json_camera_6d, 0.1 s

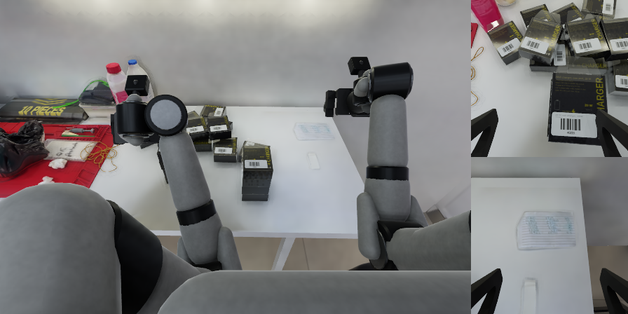R 303 -139 664, 0 -3 100, 100 1 0, 90. L -207 -64 579, -5 -1 100, 100 -3 5, 89. Base. Camera 562, 0 -70 -72
{"right": {"position": [0.303, -0.139, 0.664], "rotation": [0.008, -1.000, -0.028, 1.000, 0.008, -0.005], "gripper": 0.090}, "left": {"position": [-0.207, -0.064, 0.579], "rotation": [-0.029, -0.999, -0.016, 0.998, -0.030, 0.046], "gripper": 0.089}, "base": [0.000, 0.000, 0.000]}

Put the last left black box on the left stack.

{"done": true}
